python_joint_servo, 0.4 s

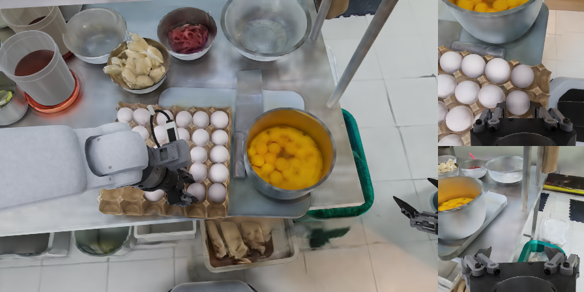R joints -132 49 110 121 52 -35 -54, 300 -457 144, 75 30 -58, 37 -93 0, 90. L joints 101 64 -67 -122 -100 27 16, 345 3 81, 4 -36 -93, -99 -11 0, 41. Camera 118 -36 865, 39 -3 -92, -7 -100 0
right.servo_j([-2.306, 0.857, 1.912, 2.107, 0.904, -0.608, -0.948])
right.gripper.move(0.090)
left.servo_j([1.769, 1.118, -1.164, -2.121, -1.750, 0.472, 0.276])
left.gripper.move(0.041)

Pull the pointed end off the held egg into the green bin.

right.servo_j([-2.260, 0.897, 1.933, 2.060, 0.964, -0.298, -1.084])
right.gripper.move(0.057)
left.servo_j([1.599, 1.132, -1.148, -2.109, -1.802, 0.491, 0.414])
left.gripper.move(0.000)
